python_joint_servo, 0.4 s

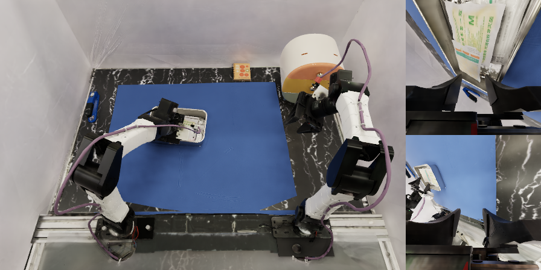R joints -14 94 82 -65 -30 7, 319 -294 161, 31 43 -85, -21 -84 -50, 60. L joints -25 98 59 -21 -7 79, 387 185 59, 52 -10 -85, -83 19 -53, 59. Camera -174 15 944, 50 2 -86, 0 -100 -2
right.servo_j([-0.240, 1.643, 1.429, -1.129, -0.519, 0.127])
right.gripper.move(0.060)
left.servo_j([-0.432, 1.707, 1.027, -0.358, -0.121, 1.381])
left.gripper.move(0.059)

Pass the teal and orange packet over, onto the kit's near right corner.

left.servo_j([-0.412, 1.842, 1.132, -0.328, -0.140, 1.356])
left.gripper.move(0.060)
